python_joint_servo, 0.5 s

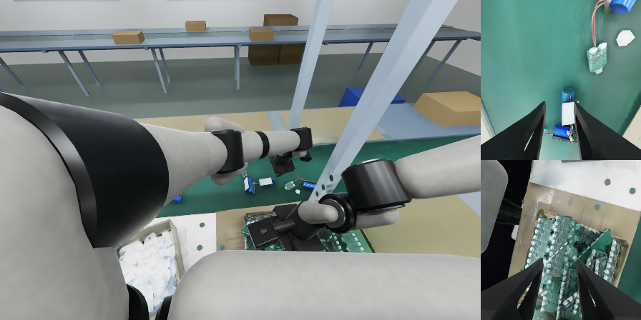R joints -92 53 -113 -140 30 31 -24, 209 -20 182, -12 35 -93, 94 35 0, 41. L joints -51 -15 -71 -49 2 63 -37, 543 -80 56, 17 4 -98, -96 -21 -18, 34. Torso joints 640. Base. Camera 66 62 612, 70 1 -72, 2 -100 0
right.servo_j([-1.599, 0.922, -1.971, -2.445, 0.526, 0.541, -0.420])
right.gripper.move(0.041)
left.servo_j([-0.887, -0.258, -1.231, -0.849, 0.041, 1.096, -0.654])
left.gripper.move(0.034)
torso.move(0.640)
base.move(0.000, 0.000, 0.000)

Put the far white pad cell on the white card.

right.gripper.move(0.042)
left.servo_j([-0.777, -0.345, -1.184, -0.661, -0.071, 0.997, -0.623])
left.gripper.move(0.035)
base.move(0.000, 0.000, 0.001)
